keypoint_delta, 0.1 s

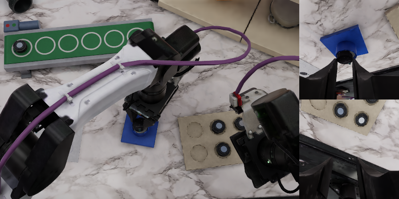R 219 736 144, -16 95 28, 87 0 49, 43. L -7 802 256, -1 100 -1, 84 0 -54, 23. Camera 853, 1 94 35, 100 -1 0

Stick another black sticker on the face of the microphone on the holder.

R500500500496500498504500503 L501513500491500505509500495
